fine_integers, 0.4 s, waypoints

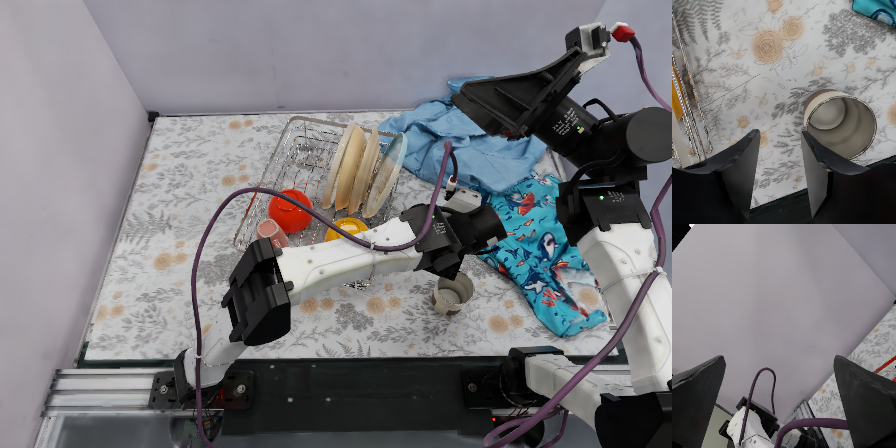R 280 -139 494, 54 78 33, 65 -13 -75, 91. L 218 -150 136, 52 -21 -82, -41 -91 -3, 36. Camera -128 22 849, 52 2 -86, 0 -100 -2
28014,-13886,49384,-13119,-357,-10873,9107,21759,-14970,13588,28429,-6271,8894,3597

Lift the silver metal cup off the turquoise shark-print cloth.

28010,-13884,49382,-13125,-373,-10861,9137,20897,-16973,13802,27759,-7172,8719,3556
